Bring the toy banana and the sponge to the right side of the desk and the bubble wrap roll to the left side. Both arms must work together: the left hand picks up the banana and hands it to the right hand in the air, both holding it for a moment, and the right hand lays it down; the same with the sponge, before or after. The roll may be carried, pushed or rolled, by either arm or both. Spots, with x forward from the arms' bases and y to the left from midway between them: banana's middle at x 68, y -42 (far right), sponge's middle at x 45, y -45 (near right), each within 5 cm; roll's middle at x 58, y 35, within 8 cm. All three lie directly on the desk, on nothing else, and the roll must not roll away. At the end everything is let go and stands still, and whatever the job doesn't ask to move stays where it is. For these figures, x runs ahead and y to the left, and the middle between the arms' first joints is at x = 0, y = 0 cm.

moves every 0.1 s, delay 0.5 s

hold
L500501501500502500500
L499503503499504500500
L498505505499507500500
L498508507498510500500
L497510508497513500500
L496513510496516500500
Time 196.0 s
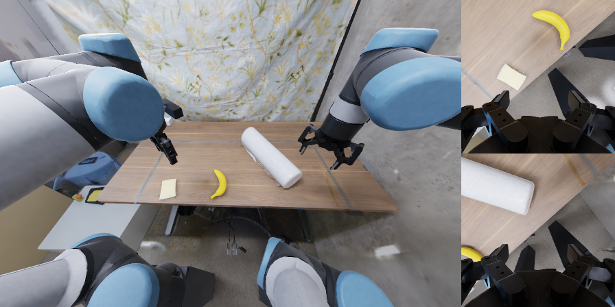C546 R565581320499600499572500430085 L442580326500600500572500431085

L495515512496518500500
L494518514495521500500
L493520515495523500500
L492522516494526499500
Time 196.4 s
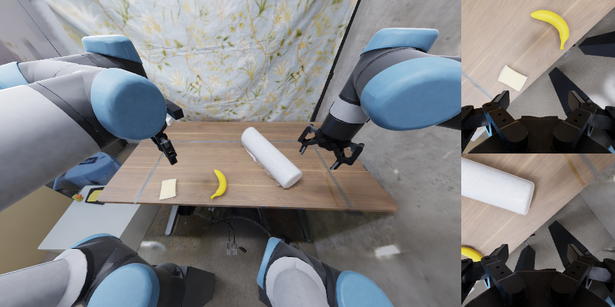C546 R565581320499600499572500430085 L442581326500600499569500428085

L490525517494528499500
L489527518494530498500
L488529518493531497500
L486531519493533496500
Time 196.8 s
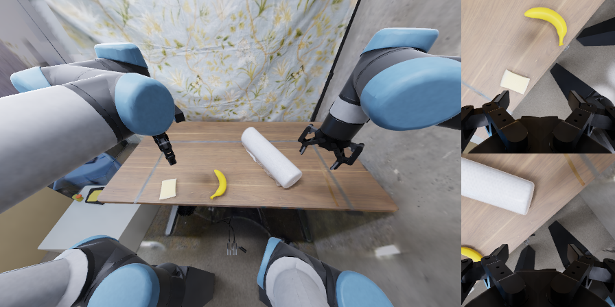C546 R565581320499600499572500430085 L441584329499600496557497418085

L485533519492534495500
L484535518492535494500
L482537518492536494500
L481538517492536493500
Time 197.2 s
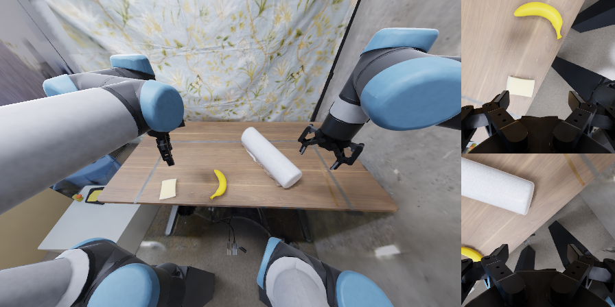C546 R565581320499600499572500430085 L439589333498600492540493409085

L480539516492537492500
L479541515492537491500
L478542514492537490500
L478543513492537489500
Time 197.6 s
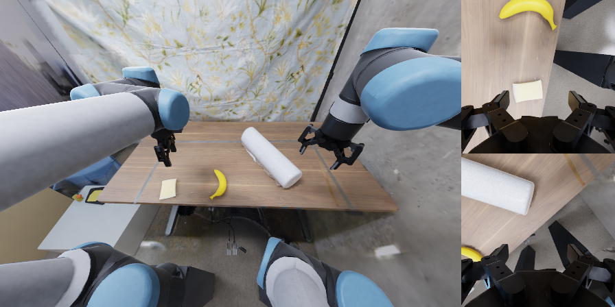C546 R565581320499600499572500430085 L436597338499599485509486401085

L477543511492536488500
L477543510493536488500
L477543508493535487500
L477543507494534487500
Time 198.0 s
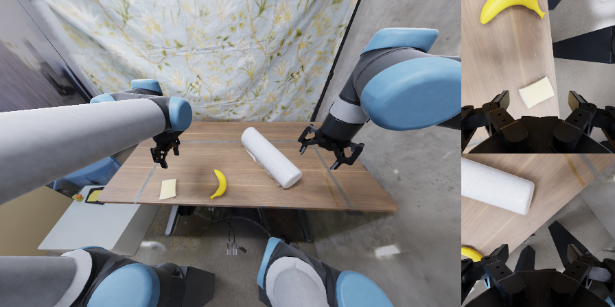C546 R565581320499600499572500430085 L431607342499598479478480405085

L477542505494533486500
L477541504494531486500
L478540502495530486500
L478539501495528486500
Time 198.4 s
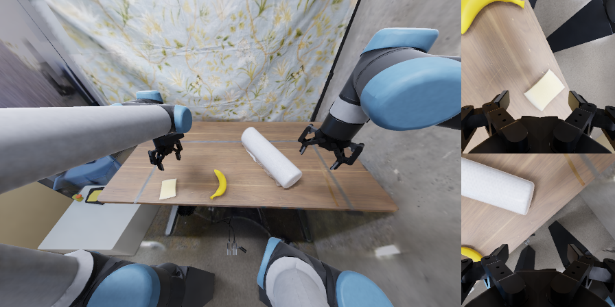C546 R565581320499600499572500430085 L426617345501596473448477418085

L480537500496526486500
L481535499496524487500
L482532498497522488500
L484529498497520489500
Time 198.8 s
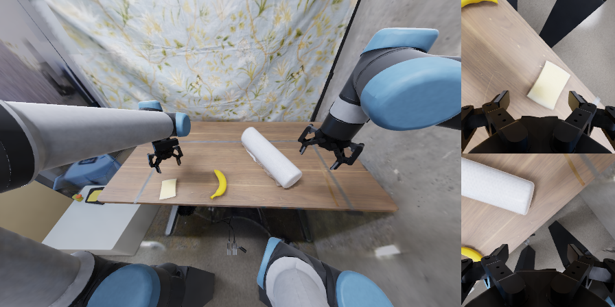C546 R565581320499600499572500430085 L420627347503595468425481437085

L486526497497518490500
L487523497498516491500
L489520497498513492500
L492516498499510494500
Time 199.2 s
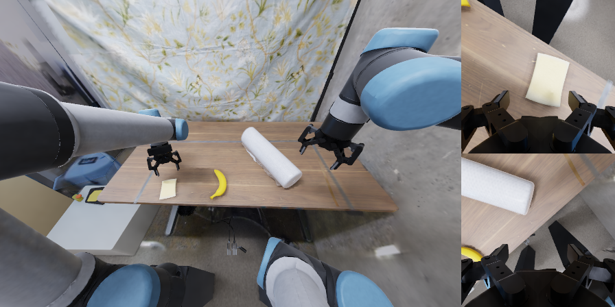C546 R565581320499600499572500430085 L415635347506593463411488456085

L494512498499507495500
L496508498499504497500
L498505499499503498500
L499503499
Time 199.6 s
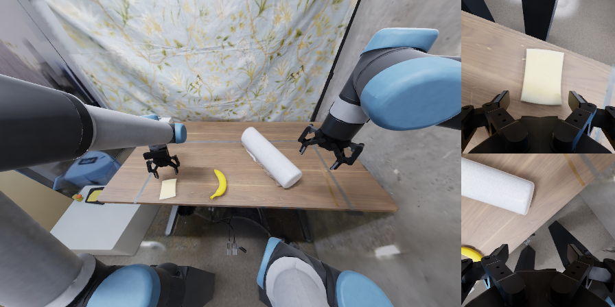C546 R565581320499600499572500430085 L412642347508591460405495471085

L499502499
hold
hold
hold
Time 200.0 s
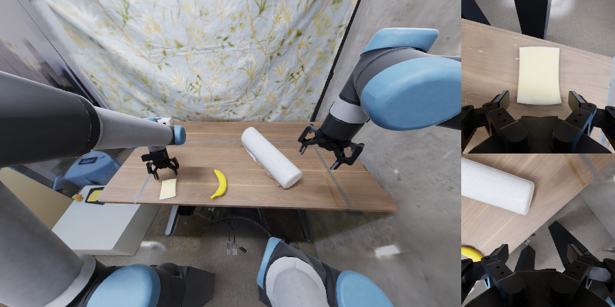C546 R565581320499600499572500430085 L410645346509591459403499477085

hold
hold
hold
hold
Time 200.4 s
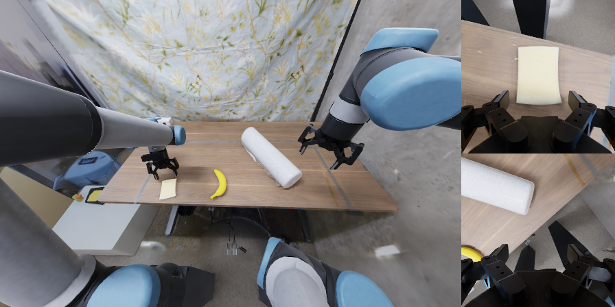C546 R565581320499600499572500430085 L410645346509591459402500479085

L501503499
L501505497
L502507496
L502509495
L502510495
L502510495
L502509495
L503509495
L503508496
L503507496
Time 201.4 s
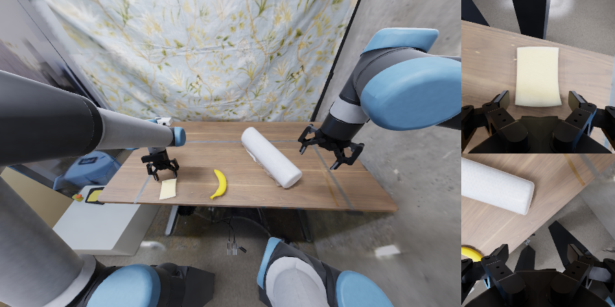C546 R565581320499600499572500430085 L410646345509590458402500478085

L502507496
L502506496
L502506497
L502505497
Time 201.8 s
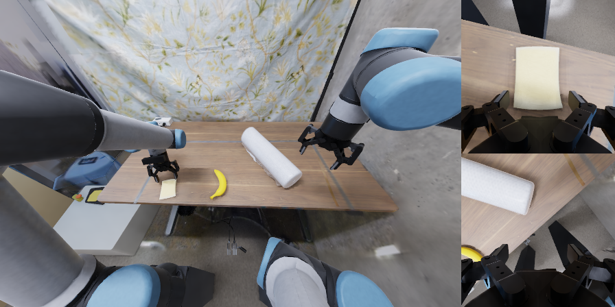C546 R565581320499600499572500430085 L410648344509591459402500478085

L502505497
L502505497
L502505497
L502505497
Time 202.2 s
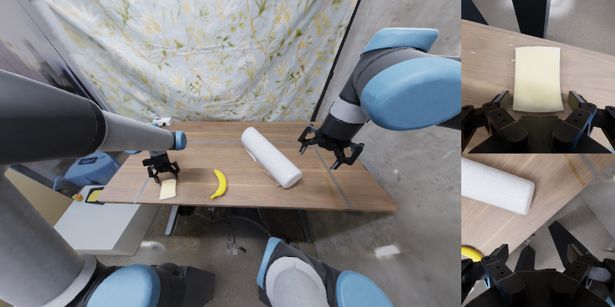C546 R565581320499600499572500430085 L410650344509591459402500478085

L502505497
L503505497
L503505497
L503505497
